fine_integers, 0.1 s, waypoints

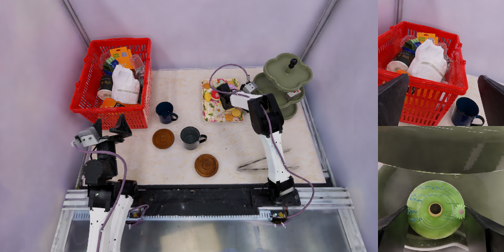R 494 -287 42, 40 -90 -19, -91 -42 4, 64. L 206 323 345, 94 15 31, 7 -97 25, 86. Camera -170 27 954, 49 3 -87, 0 -100 -4
49363,-28664,4163,16895,-10484,13666,6354,20604,32347,34526,17556,3775,24771,8620

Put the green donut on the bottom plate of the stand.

49889,-28773,3746,16874,-10813,13738,5296,20595,32350,34549,17547,3774,24777,8620
